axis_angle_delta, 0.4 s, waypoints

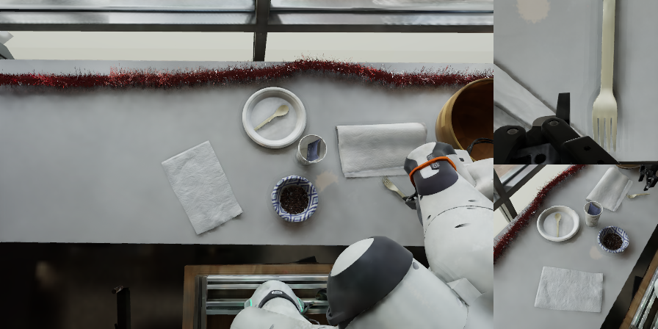R 340 -433 81, 1 0 -100, -72 69 0, 66. Camera 265 83 940, 19 0 -98, -1 -100 0

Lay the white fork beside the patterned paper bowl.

position: 0.2 0.5 -6.5; rotation: 0.21 0.82 -0.53 0.6; gripper: 3.6
